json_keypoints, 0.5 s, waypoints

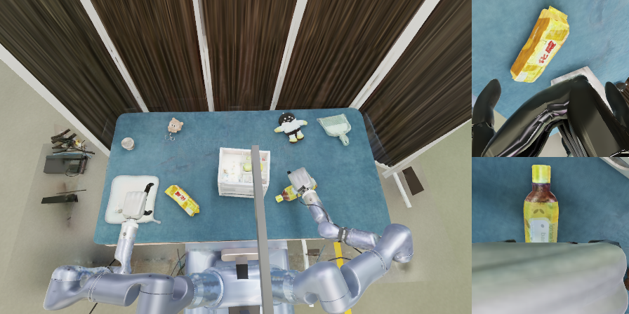R 403 -272 131, 6 -4 -100, 90 43 4, 90, tips -15 80 134, -24 155 140, -26 84 88, -42 83 81, -55 84 64. L 331 366 179, 32 -52 -79, 90 -10 43, 104, tips 31 70 134, 44 161 135, 36 81 79, 48 81 65, 66 80 60. Camera 60 36 1229, 40 -3 -92, -2 -100 2
{"right": {"points": [395.6, -267.4, 250.4, 353.5, -295.1, 128.5, 452.6, -248.2, 133.0], "thumb": [-14.5, 80.1, 133.6], "index": [-23.7, 154.9, 140.0], "middle": [-26.2, 84.1, 88.2], "ring": [-41.8, 82.7, 81.0], "little": [-54.8, 84.3, 63.7]}, "left": {"points": [292.7, 428.8, 273.6, 386.9, 360.2, 205.2, 275.4, 372.2, 152.2], "thumb": [31.0, 70.4, 133.9], "index": [44.2, 161.2, 134.8], "middle": [36.4, 80.8, 78.7], "ring": [48.0, 81.4, 65.0], "little": [66.2, 79.8, 59.7]}}

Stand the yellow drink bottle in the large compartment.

{"right": {"points": [388.1, -279.1, 205.2, 344.2, -314.0, 84.6, 449.6, -268.8, 87.7], "thumb": [-14.4, 80.7, 133.3], "index": [-23.8, 154.2, 140.2]}}
